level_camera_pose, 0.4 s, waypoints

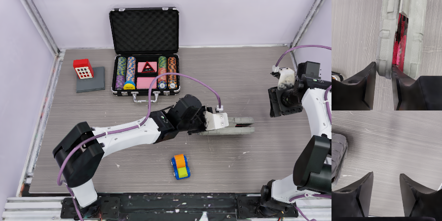R 385 836 463, -10 91 39, 98 1 22, 39. L 117 832 430, 72 59 37, 13 41 -90, 24. Camera 971, -2 87 49, 100 2 0
R596709366490591539598501522039 L529708358572559537513541410024

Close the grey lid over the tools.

R596709366490591539598501522040 L530716347567542561508578438012
